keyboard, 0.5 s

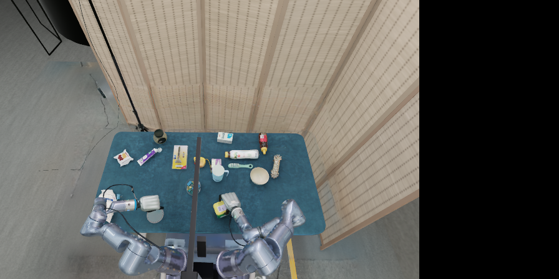R 75 1261 388, -54 82 -18, -34 -2 94, 65, tips -30 87 120, -44 142 130, -41 81 83, -52 85 62, -65 76 51. L -310 1319 388, 10 99 -8, 95 -8 29, 0, tips -16 100 98, -3 110 139, 11 77 95, 23 85 78, 40 86 69. Camera 1365, 0 83 56, 100 0 0

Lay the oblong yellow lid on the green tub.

R> d4 f7 s1 i1 q1 l4 x20 L> a8 f12 s1 i4 e3 j4
